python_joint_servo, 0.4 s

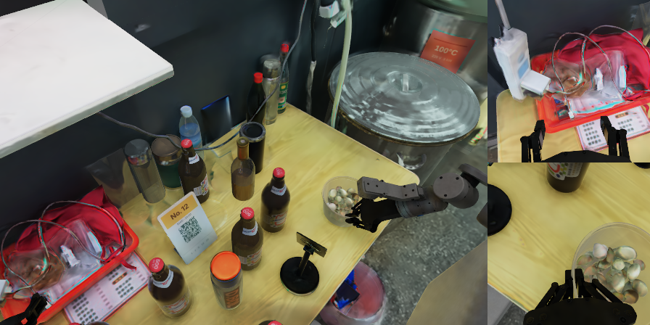R joints -47 16 28 -117 -13 15 50, 256 -321 72, 58 31 -75, 62 -77 16, 5. L joints -13 36 0 -95 -26 51 -20, 565 341 209, 78 -21 -59, -25 -97 1, 72. Camera 168 163 798, 45 -46 -77, -72 -70 0
right.servo_j([-0.819, 0.285, 0.490, -2.043, -0.229, 0.254, 0.880])
right.gripper.move(0.005)
left.servo_j([-0.226, 0.624, 0.002, -1.652, -0.452, 0.898, -0.345])
left.gripper.move(0.072)

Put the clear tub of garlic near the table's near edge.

right.servo_j([-0.812, 0.286, 0.483, -2.033, -0.233, 0.250, 0.876])
right.gripper.move(0.025)
